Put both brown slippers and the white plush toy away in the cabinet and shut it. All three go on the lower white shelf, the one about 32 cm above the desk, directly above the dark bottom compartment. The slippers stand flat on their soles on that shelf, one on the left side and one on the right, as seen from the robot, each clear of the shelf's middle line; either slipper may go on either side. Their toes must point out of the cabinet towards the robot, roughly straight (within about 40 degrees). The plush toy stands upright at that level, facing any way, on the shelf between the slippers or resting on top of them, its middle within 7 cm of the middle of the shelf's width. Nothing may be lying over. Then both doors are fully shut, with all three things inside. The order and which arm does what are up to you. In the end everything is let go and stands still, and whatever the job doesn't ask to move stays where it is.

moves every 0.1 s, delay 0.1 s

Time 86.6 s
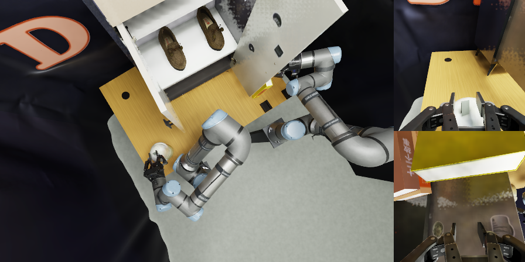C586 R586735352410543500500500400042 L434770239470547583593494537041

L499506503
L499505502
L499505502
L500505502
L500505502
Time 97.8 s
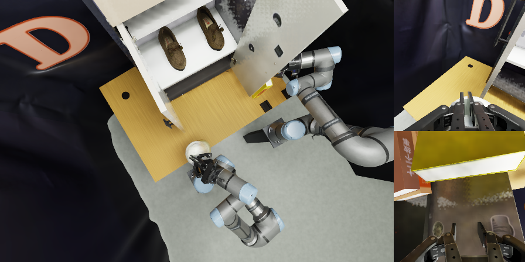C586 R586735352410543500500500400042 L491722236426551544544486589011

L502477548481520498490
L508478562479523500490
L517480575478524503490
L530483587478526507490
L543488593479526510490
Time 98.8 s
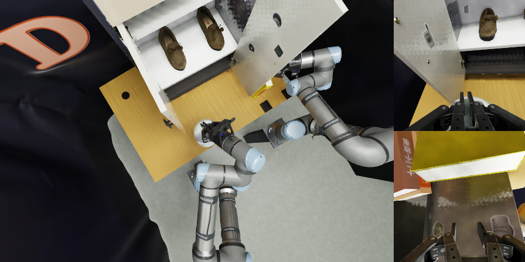C586 R586735352410543500500500400042 L507714276443564551578523559011

L535504529495509506490
L521502516497505503490
L511501508499502502490
L505500504
L502500502
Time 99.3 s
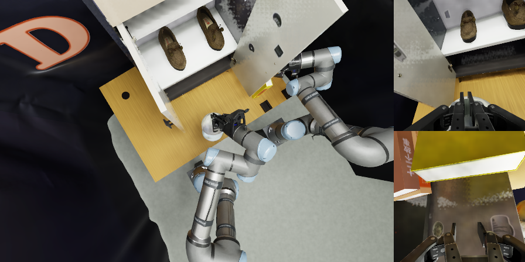C586 R586735352410543500500500400042 L517715285444564553581531550011

hold
hold
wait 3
L500497505
L500487520502499498490
L499473543504497497490
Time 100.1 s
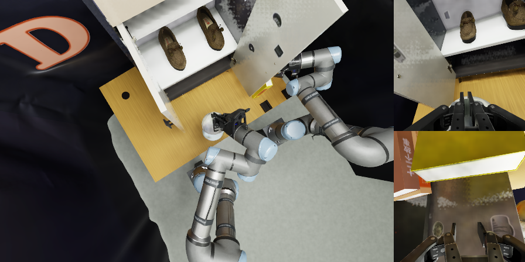C586 R586735352410543500500500400042 L518715286443563553581531550011

L497457571507495495490
L492444600510494494490
L485436627513492493490
L486449605511494495490
L477449621513493495490
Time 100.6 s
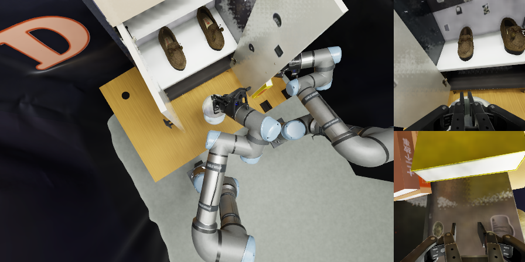C586 R586735352410543500500500400042 L517704304444562554580524555011

L466452634515492495490
L470463609512493496490
L459465623514493496490
L448471630514492496490
L456479604512494497490
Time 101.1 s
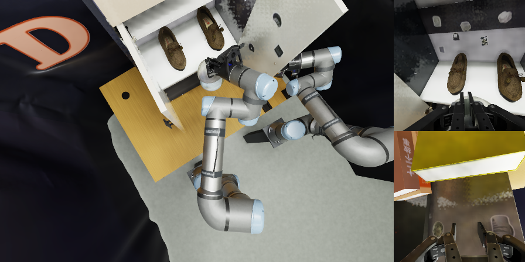C586 R586735352410543500500500400042 L508688344442557558576511564011

L447483610512494497490
L442489607513494498490
L437494605513494498490
L439498593512494499490
L450501572509495499490
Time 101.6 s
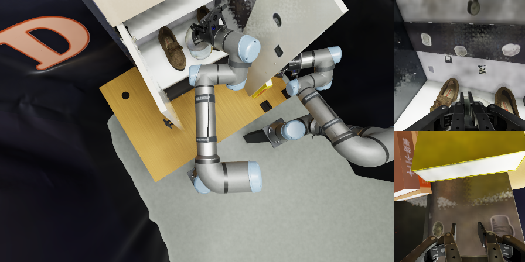C586 R586735352410543500500500400042 L494683375440551561572501570011

L466501547506497500490
L479501527503498500490
L489501514
L495501506
L497500503
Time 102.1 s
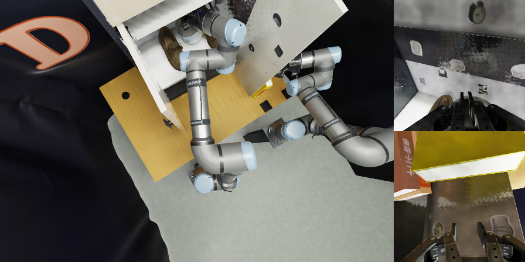C586 R586735352410543500500500400042 L482684392438547562569495572011

hold
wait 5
L501501499
L501502499
L501503499
L501504499
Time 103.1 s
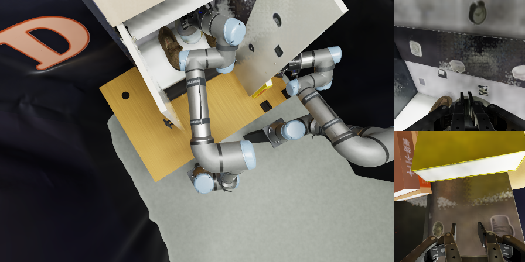C586 R586735352410543500500500400042 L482684393438547562569495572011

L501503499
L500503499
L500503499
L501503499
L501502499
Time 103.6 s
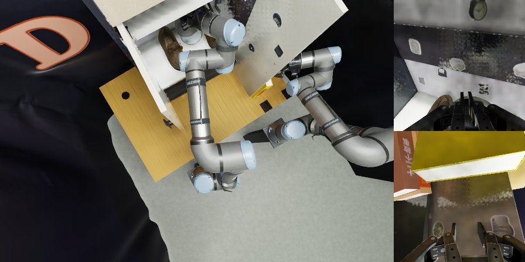C586 R586735352410543500500500400042 L482685393438547562569495573011

L501501499
L501501499
L500502499
L500502499
L500503500
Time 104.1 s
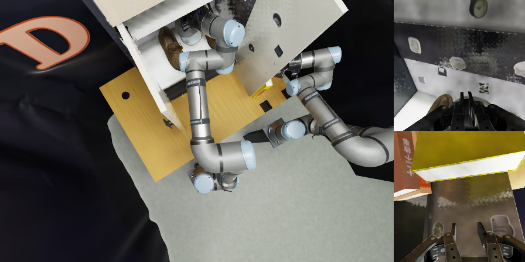C586 R586735352410543500500500400042 L482686393438547562569495572011

L500503500
L500503500
L500503500
L500503500
L500503500
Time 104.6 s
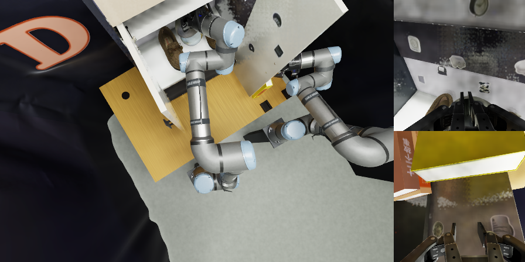C586 R586735352410543500500500400042 L482687393438547562569495572011

L500503500
L500503500
L500503500
L500503500
L500503500
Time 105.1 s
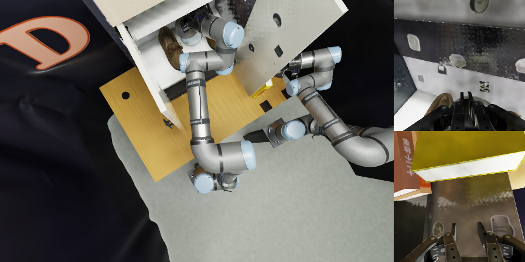C586 R586735352410543500500500400042 L482688393438547562569495572011

L500503499
L500502499
L500502499
L500503500
L500503500
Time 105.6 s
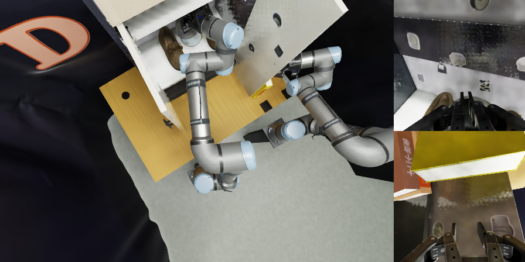C586 R586735352410543500500500400042 L482689393438547562569495572011

L500503500
L500502500
L500503500
L500503500
L500502500
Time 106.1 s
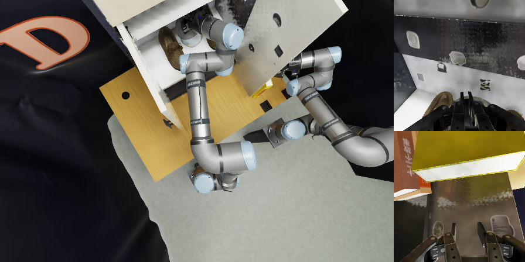C586 R586735352410543500500500400042 L482690393438547562569495572011

L500502500
L500503500
L500502500
L500502500
L500503500
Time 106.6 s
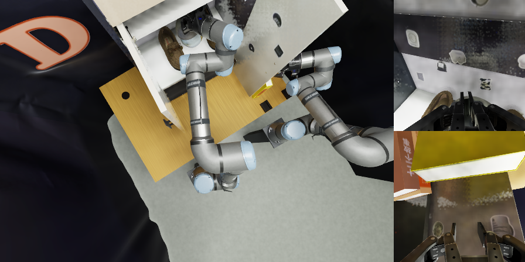C586 R586735352410543500500500400042 L482691393438547562569495572011

L500502500
L500502500
L500503500
hold
L500502500
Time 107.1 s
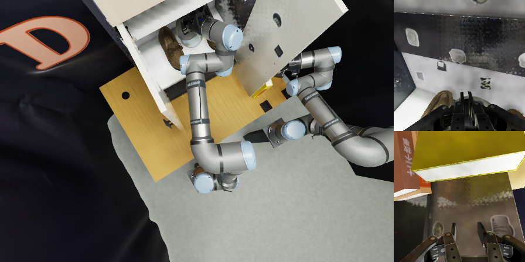C586 R586735352410543500500500400042 L482692393438547562569495572011

L500503500
L500500500
hold
hold
hold
L500500500500500500534
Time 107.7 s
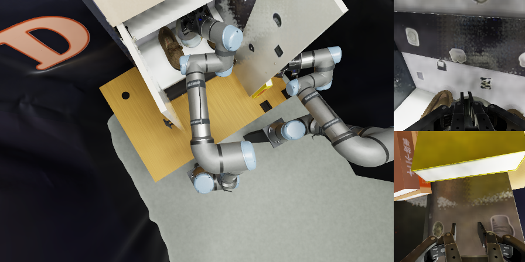C586 R586735352410543500500500400042 L482692393438547562569495573011

L500500500500500500534
L500500500500500500534
L500500500500500500534
L500500500500500500528
L500500500500500500513
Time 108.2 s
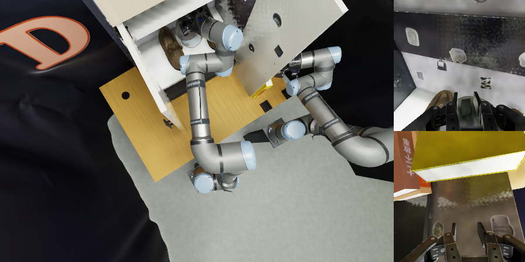C586 R586735352410543500500500400042 L482692393438547562569495573032

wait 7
L503488497
L507477494
L508477492
L508479492
L507485492
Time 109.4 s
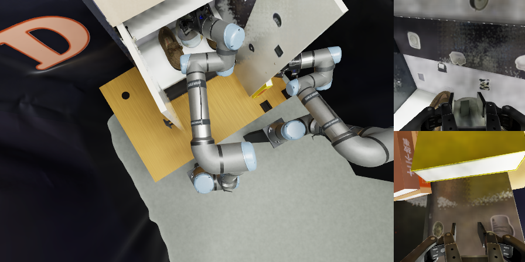C586 R586735352410543500500500400042 L483689392438547562569495572045

L506490493
L505493494
L505495495
L504496495
L504497496
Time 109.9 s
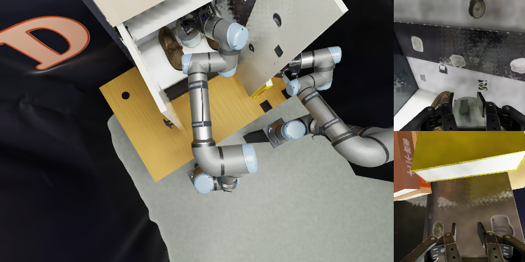C586 R586735352410543500500500400042 L485686390438547562569495572045

L504498496
L503499496
L503499497
L503499497
L503499497
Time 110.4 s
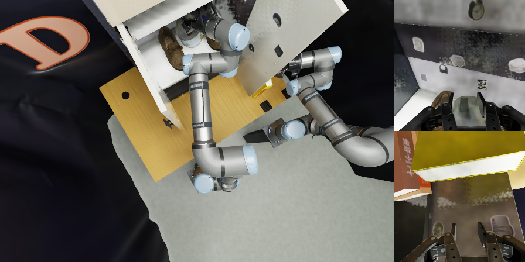C586 R586735352410543500500500400042 L486685389438547562569495572045

L503498497
L503498497
L503498497
L503499497
L503499497
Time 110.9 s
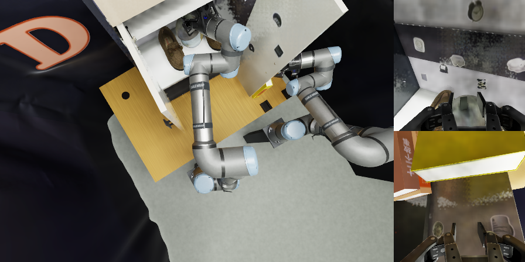C586 R586735352410543500500500400042 L487684388438547562569495572045

L502499497
L502500497
L501500498
hold
hold
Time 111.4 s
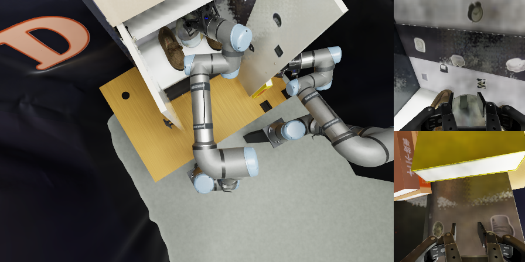C586 R586735352410543500500500400042 L487684388438547562569495572045

hold
L501500495
L505500481498499499500
L510501460496498499500
L516502434493497498500
L521506405490495498500
L525512377488494498500
L520511397490495499500
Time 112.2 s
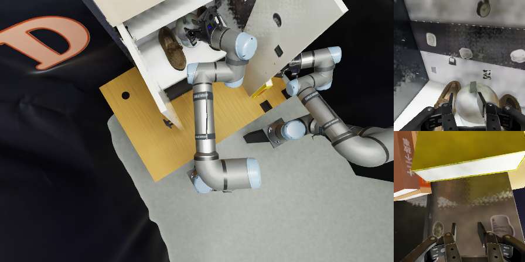C586 R586735352410543500500500400042 L491684373437551558567498574045

L520519378489495499500
L518529360487494500500
L513526385489495500500
L512538364488494501500
L507531399491496501500
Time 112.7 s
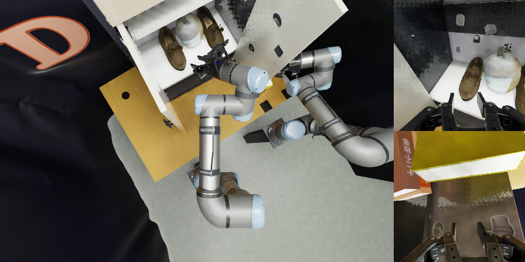C586 R586735352410543500500500400042 L497690336434558548562507578045

L506544377489495502500
L503558358487494504500
L501550383490495503500
L498563369488495505500
L497548405492497504500
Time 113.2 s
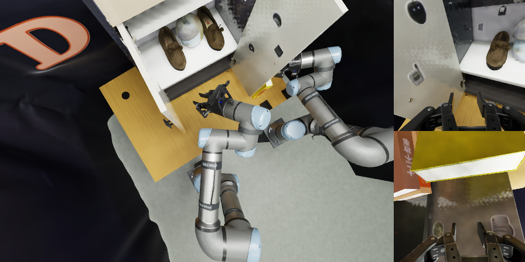C586 R586735352410543500500500400042 L498703298430561537558517580045

L494561393490497505500
L491573386490496506500
L492561408492497505500
L489569405491497506500
L488571411491497506500
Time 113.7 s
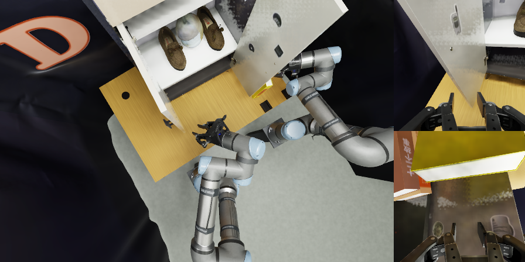C586 R586735352410543500500500400042 L497719268426561529554527580045

L487572415492498506500
L487566427493498506500
L490552445495499505500
L493535465496499503500
L496521480498500502500
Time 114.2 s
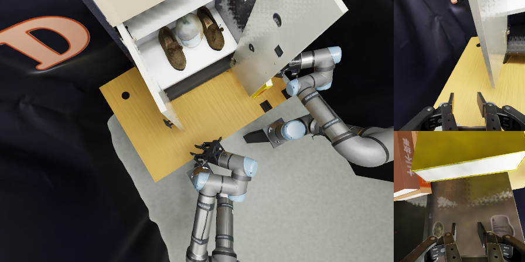C586 R586735352410543500500500400042 L493741242422558522550537578045

L498511490
L499505496
L500502498
hold
hold
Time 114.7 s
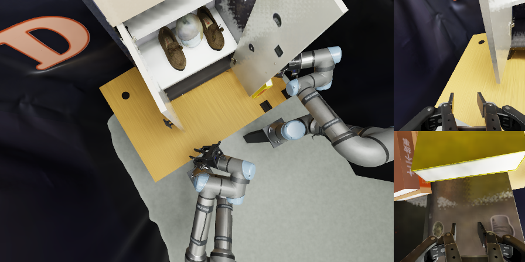C586 R586735352410543500500500400042 L492744238421558521549539578045

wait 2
L499500500500499499500
L498500499500496497500
L496501498500492495500
L494501497501487491500
L492501495501482487500
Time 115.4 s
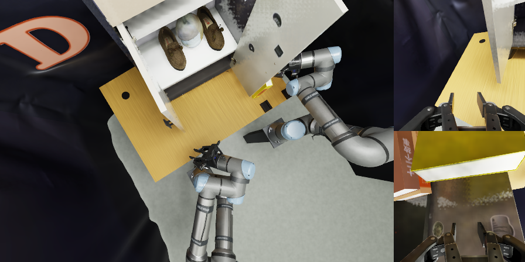C586 R586735352410543500500500400042 L492745238422559519548538579045

L491501494502477484500
L490500493504472481500
L490499494506468478500
L490497495508465476500
L490494498511462474500
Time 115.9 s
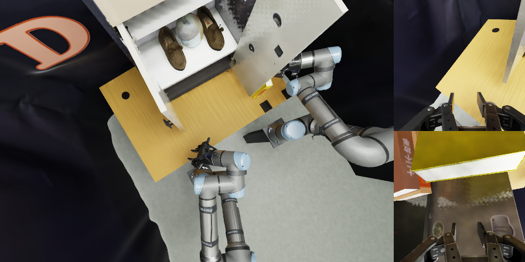C586 R586735352410543500500500400042 L489745236430572503532528590045

L490491501513459474500
L489487505516457474500
L486482509519456475500
L483478512521456476500
L479474515523456478500
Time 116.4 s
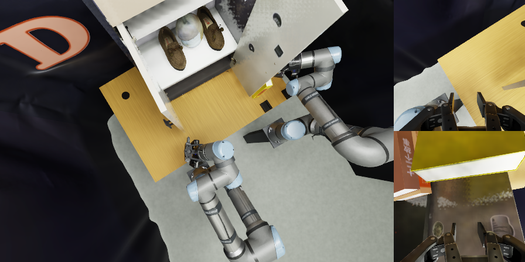C586 R586735352410543500500500400042 L486742236455588489497511599045

L475471517524457480500
L471468518525458483500
L468466518525460486500
L465465517524463488500
L464465515523466491500
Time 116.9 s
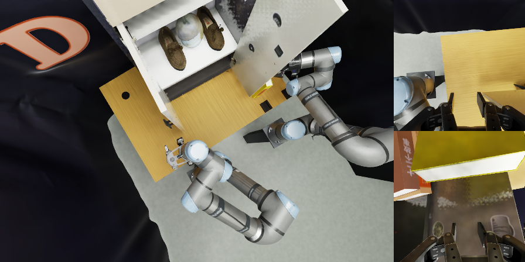C586 R586735352410543500500500400042 L479734241478597497454492588045

L465467512520470493500
L468470509518474495500
L472475506514479496500
L479481504510485497500
L486488502507491498500
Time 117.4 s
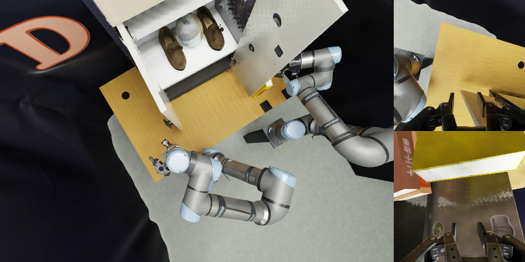C586 R586735352410543500500500400042 L469725245484598511429480567045

L492493501504495499500
L496496501502497500500
L498498501
hold
hold
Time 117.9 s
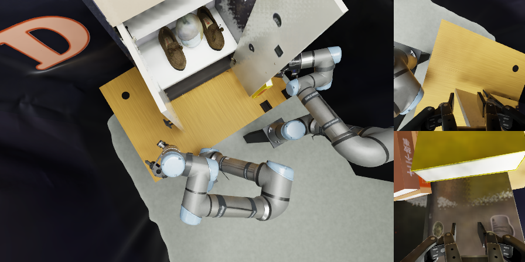C586 R586735352410543500500500400042 L467722245484598515425478562045

hold
hold
hold
L500505503501501497500
L499519512504504490500
L500538525509507481500
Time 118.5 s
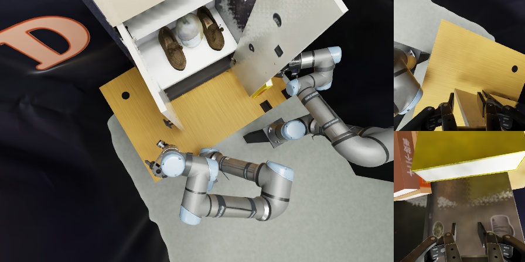C586 R586735352410543500500500400042 L466722245484598515424478562045

L501557539516509470500
L503570553524510461500
L504573562532508454500
L502568568539503452500
L497558568544497453500
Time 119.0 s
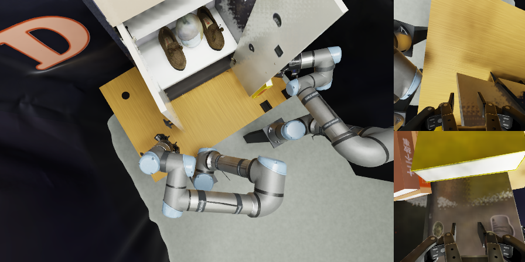C586 R586735352410543500500500400042 L467737256512595529425489566045

L489546564545491456500
L482534555542486462500
L477525544536484469500
L479516531527485477500
L484510519518489486500
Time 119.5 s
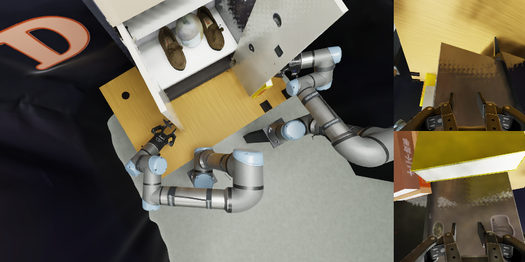C586 R586735352410543500500500400042 L464753276547556568418498557045

L490506511510493492500
L494503505505496496500
L497501502502498498500
L499501501
hold
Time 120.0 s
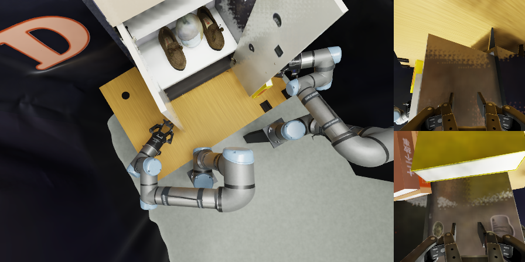C586 R586735352410543500500500400042 L461755280546543578414500551045

hold
hold
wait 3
R495500497500501500460 L505499503500500500460
R490500494500501500460 L510499506500499500460
R485501491500502500460 L515499508500498500460
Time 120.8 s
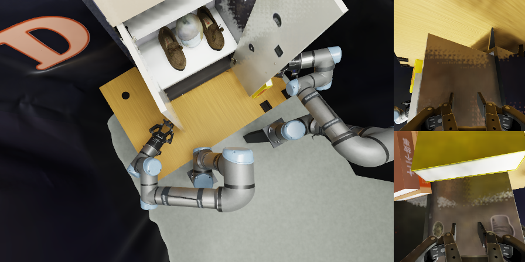C586 R586735352410543500500500400042 L461755280546542578414500551045

R482501488 L519500510
R480501487500503501471 L521500511500497500464
R479500487500503501486 L522500512500497500480
R479500487500503501500 L522500512500497500494
R481500488 L520500511500497500495
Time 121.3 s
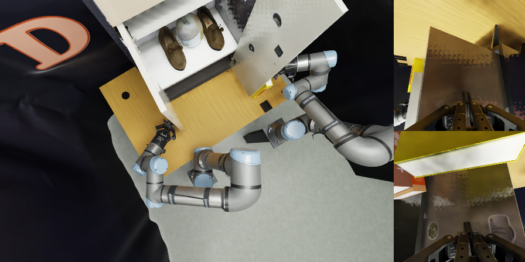C586 R581735349409542502497500400002 L466755283544542579413500548003

R481500489500504500500 L519500512500496500500
R480500490500505500500 L519500513500495500500
R479500490500506500500 L519500514500494500500
R478500490500507500500 L519500515500494500500
R478500490500507500500 L519500515500493500500
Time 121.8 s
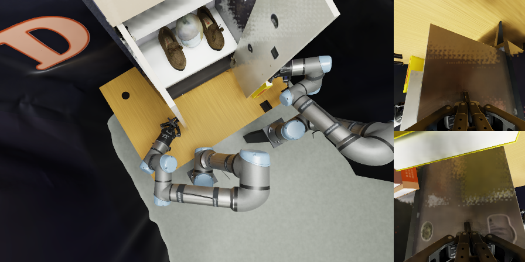C586 R575735345410542506493500400001 L472755287540542581410500544000

R477500491500508500500 L520500515500493500500
R477500491500508500500 L520499515500493500500
R479500492500507500500 L518499514500493500500
R479499493500507500500 L517499515500493500500
R479499495500507500500 L516499516500493500500
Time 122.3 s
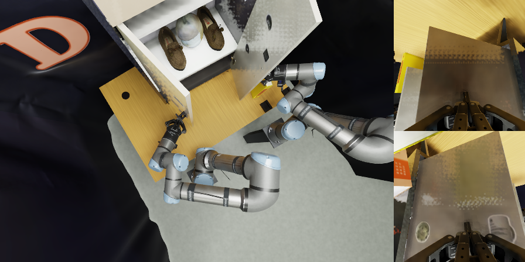C586 R568735343411543513485500401001 L478755291534543584407500538000

R478500496500507501500 L515500518500493500500
R477500496500507501500 L515500519501493500500
R476500497500508501500 L515499520501492500500
R476500497500508500500 L515499520501492500500
R476500497500508500500 L516499520500492500500
